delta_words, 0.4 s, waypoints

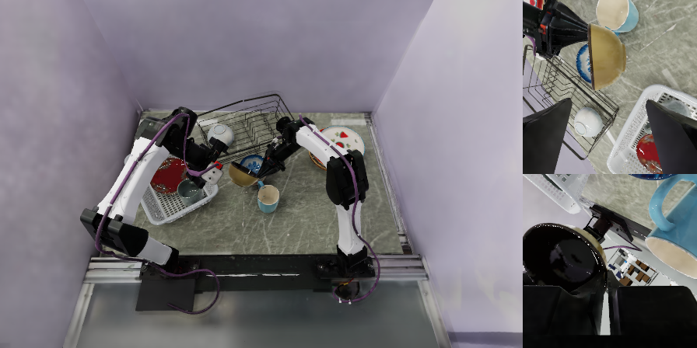R 2 798 468, -72 61 -32, 69 62 -37, 5. L -126 684 434, 66 75 -1, -53 46 -71, 91. Camera 969, 1 86 51, 100 -1 0

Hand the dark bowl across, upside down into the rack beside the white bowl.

R left 7 up 29 near 20 tipnear 4 tipleft 4 close 5 L right 0 tipaway 0 open 1
